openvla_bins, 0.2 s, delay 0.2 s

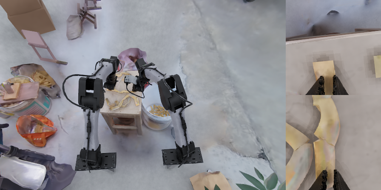R -57 -33 1012, -44 45 78, 8 -84 53, 10. L -219 -44 1027, -21 49 85, 16 -84 52, 11. Camera 874, 0 -51 -86

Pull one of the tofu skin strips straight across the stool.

129 127 128 128 128 128 0 127 128 128 128 132 128 0
